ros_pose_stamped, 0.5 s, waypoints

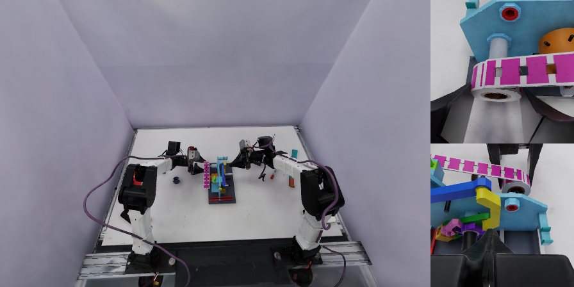R 379 -56 149, -1 98 -20, 100 1 -2, 0. L 416 82 83, 2 -97 -26, -100 0 -8, 53. Camera -55 41 878, 62 -2 -79, -4 -100 0
right_pose: {position: {x: 0.3793, y: -0.0561, z: 0.1488}, orientation: {x: -0.549, y: -0.545, z: -0.441, w: 0.455}}
right_gripper: {position: 0.0000}
left_pose: {position: {x: 0.4164, y: 0.0816, z: 0.0825}, orientation: {x: 0.546, y: -0.576, z: 0.452, w: 0.407}}
left_gripper: {position: 0.0527}

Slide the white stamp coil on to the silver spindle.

left_pose: {position: {x: 0.4173, y: 0.0813, z: 0.0788}, orientation: {x: 0.546, y: -0.577, z: 0.448, w: 0.410}}
left_gripper: {position: 0.0406}
